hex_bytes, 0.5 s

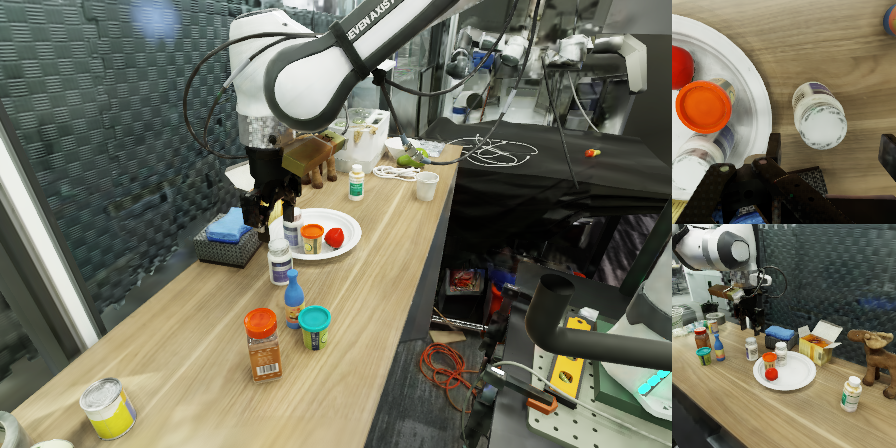R -108 354 565, 0 100 0, -46 0 -89, 69. Camera 470, 0 52 85, 100 0 0

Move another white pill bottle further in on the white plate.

7FE7FB8EE80180080026F
